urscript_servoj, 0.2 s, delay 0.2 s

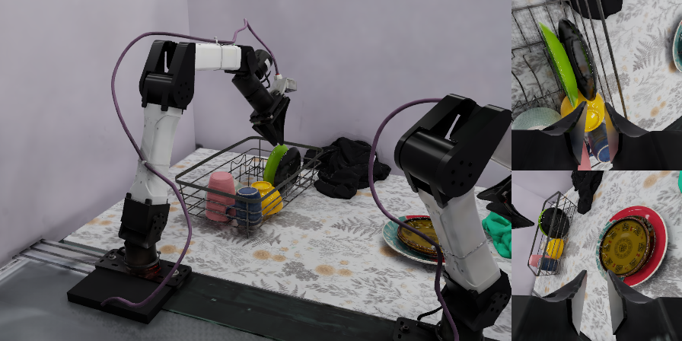R joints -46 62 34 -21 -70 4, 253 -338 181, 83 49 -26, 15 -65 -75, 26. L joints -11 111 103 -53 24 3, 426 159 184, 37 -49 -79, -39 -85 34, 22. Camera -684 -224 579, 86 35 -38, 37 -93 0
servoj([-0.8095, 1.0779, 0.5999, -0.3710, -1.2204, 0.0754]) # right
rq_move(181) # right
servoj([-0.1836, 1.9337, 1.7985, -0.9311, 0.4230, 0.0453]) # left
rq_move(192) # left

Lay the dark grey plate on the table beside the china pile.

servoj([-0.1810, 1.9643, 1.7988, -0.9689, 0.4497, 0.0289]) # left
rq_move(193) # left
